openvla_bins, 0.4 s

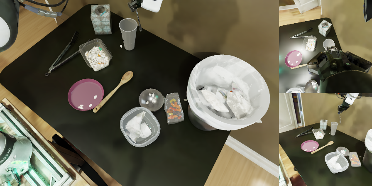R -14 -375 779, -35 -4 93, 77 -58 27, 33. Camera 852, 0 -45 -89

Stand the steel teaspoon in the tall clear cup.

128 128 128 129 127 129 1
